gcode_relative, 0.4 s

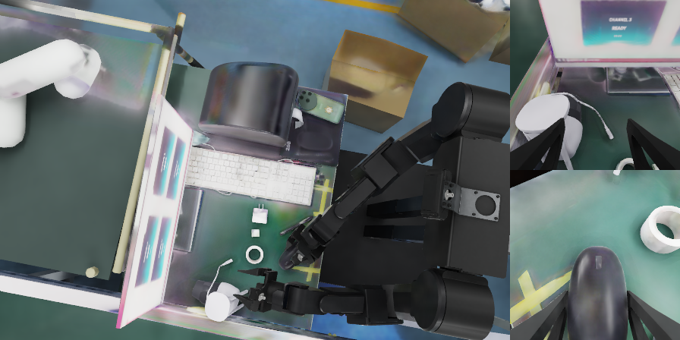R 280 182 35, 34 56 -75, 85 -53 -1, 55. L 429 280 191, 91 1 -42, 1 -100 0, 62. Camera 424 126 1260, 2 -15 -99, -98 -19 1

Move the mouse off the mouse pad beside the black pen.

T1 G91 G1 X-0.6 Y1.2 Z-7.8 A0.2 B0.1 C0.2 S14.9
T2 G91 G1 X0.0 Y0.0 Z0.0 A0.0 B0.0 C0.0 S61.9
